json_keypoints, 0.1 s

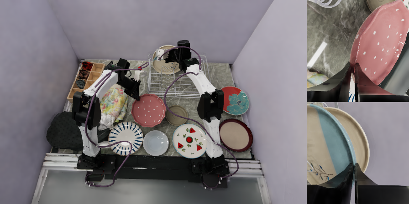R 634 -78 218, 71 55 -44, 56 -6 83, 6. L 349 99 142, -5 -68 -73, -63 -55 55, 9. Camera -126 11 985, 47 0 -88, 3 -100 2
{"right": {"points": [548.8, -144.1, 271.3, 626.7, -77.5, 207.4, 641.5, -79.1, 229.3]}, "left": {"points": [354.8, 180.1, 229.6, 339.6, 90.8, 149.6, 358.0, 106.9, 133.4]}}

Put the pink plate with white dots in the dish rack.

{"right": {"points": [549.5, -144.9, 273.1, 624.6, -78.3, 204.1, 647.5, -80.9, 239.1]}, "left": {"points": [354.7, 180.1, 229.5, 342.4, 93.4, 146.8, 354.9, 104.4, 135.8]}}
